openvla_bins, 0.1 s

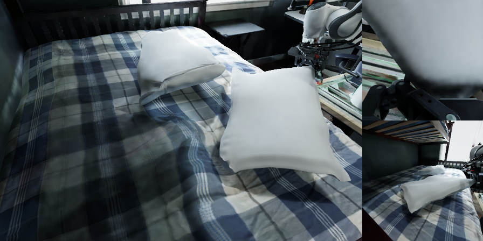R 684 -249 1125, 26 74 62, -53 -43 73, 83. Camera 749, 1 -74 -67

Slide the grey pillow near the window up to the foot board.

124 135 120 127 131 130 243
